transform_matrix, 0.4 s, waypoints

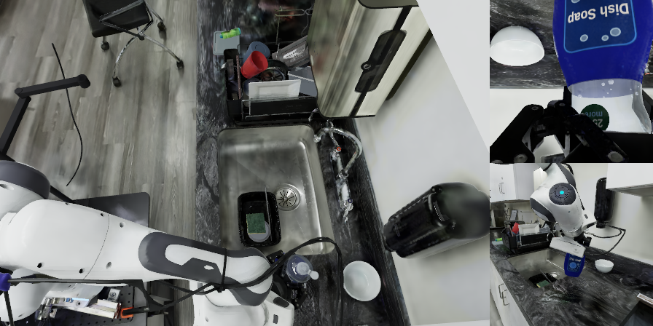R 667 -78 213, 67 42 -61, -39 90 18, 63. Camera 515 -189 1085, 5 45 -89, 99 -12 -1
matrix: -0.626 -0.395 0.672 0.667 -0.122 0.901 0.415 -0.078 -0.770 0.178 -0.613 0.213; gripper: 0.063

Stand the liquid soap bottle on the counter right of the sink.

matrix: -0.592 -0.428 0.683 0.676 -0.263 0.904 0.338 -0.108 -0.762 0.021 -0.647 0.201; gripper: 0.025
